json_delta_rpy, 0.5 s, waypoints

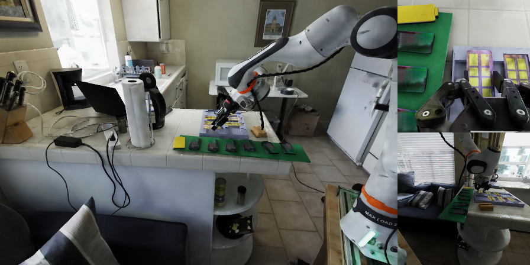R 666 -89 41, 50 30 -82, 51 -86 0, 48. Camera 225 698 460, 50 -74 -45, -83 -56 1

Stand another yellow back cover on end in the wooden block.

{"arm": {"position": {"x": -33.0, "y": -22.6, "z": 60.0}, "rotation": {"roll": -7.8, "pitch": 15.6, "yaw": 2.1}, "grip": 0.09}}
